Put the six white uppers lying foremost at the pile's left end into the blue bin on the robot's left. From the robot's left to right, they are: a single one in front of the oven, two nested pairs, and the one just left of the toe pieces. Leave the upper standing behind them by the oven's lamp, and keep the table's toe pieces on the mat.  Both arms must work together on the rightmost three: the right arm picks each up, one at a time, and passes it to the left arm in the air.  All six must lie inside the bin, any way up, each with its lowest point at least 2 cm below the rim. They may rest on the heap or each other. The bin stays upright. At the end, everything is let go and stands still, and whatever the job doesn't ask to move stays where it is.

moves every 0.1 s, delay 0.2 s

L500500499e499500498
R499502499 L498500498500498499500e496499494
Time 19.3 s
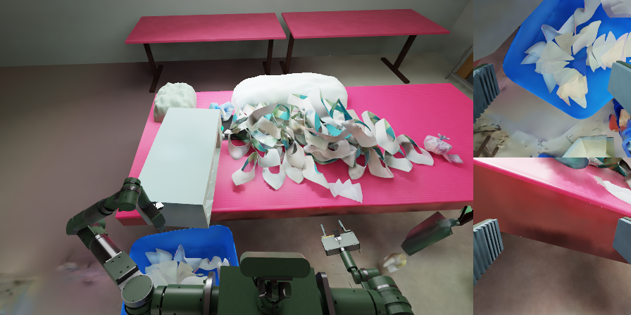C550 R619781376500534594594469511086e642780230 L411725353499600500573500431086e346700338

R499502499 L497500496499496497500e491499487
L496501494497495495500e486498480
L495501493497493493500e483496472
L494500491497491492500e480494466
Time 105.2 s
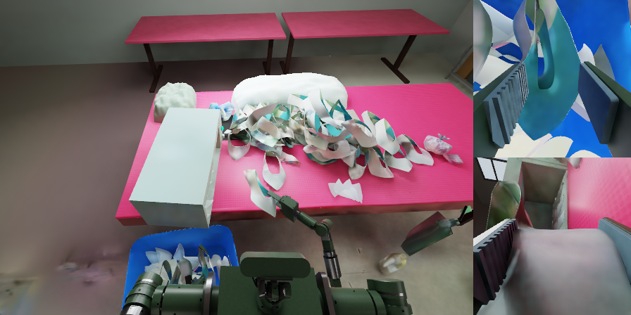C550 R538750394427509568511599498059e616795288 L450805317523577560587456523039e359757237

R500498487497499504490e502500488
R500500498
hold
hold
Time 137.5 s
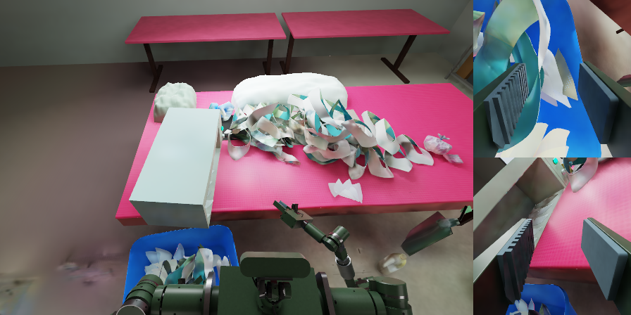C550 R545740385440522577568565534037e631790303 L451787312544563564580440504039e341728238

hold
hold
hold
hold
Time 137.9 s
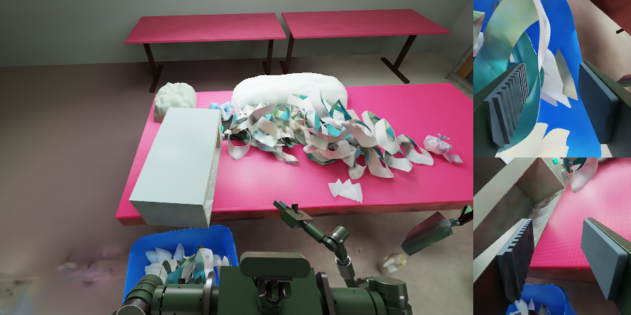C550 R545740385440522577568565534037e631790303 L451787312544563564580440504039e341728238

hold
hold
hold
hold
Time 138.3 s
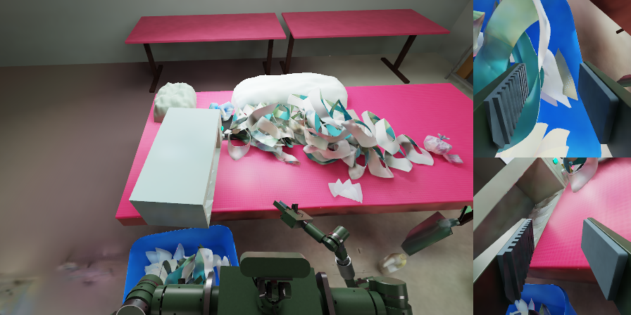C550 R545740385440522577568565534037e631790303 L451787312544563564580440504039e341728238

hold
hold
hold
hold
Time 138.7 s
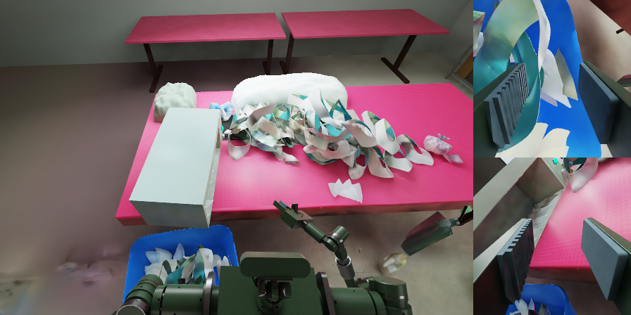C550 R545740385440522577568565534037e631790303 L451787312544563564580440504039e341728238

done
